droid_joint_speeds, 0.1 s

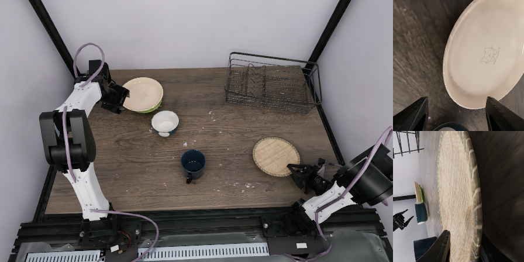R joints -61 94 23 -35 -64 -21, 195 -347 31, 73 54 -42, -31 -28 -91, 21. L joints 4 113 90 -41 15 -62, 477 289 106, 44 -23 -87, 77 -41 49, 49. Camera -152 34 860, 54 -3 -84, -5 -100 1

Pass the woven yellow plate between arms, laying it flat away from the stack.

[0.01, -0.03, 0.00, 0.01, 0.02, 0.04, 0.75, 0.00, 0.00, 0.00, 0.00, 0.00, 0.00, 0.44]
